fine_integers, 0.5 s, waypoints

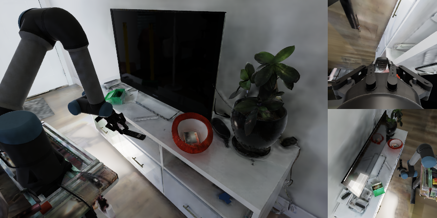R 436 7 237, 1 -71 -70, 100 2 0, 35. Camera -174 -625 882, 74 43 -53, 47 -88 -5
43552,743,23656,17314,17714,-7290,3487

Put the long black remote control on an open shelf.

47156,9257,11056,15941,20830,-4966,0
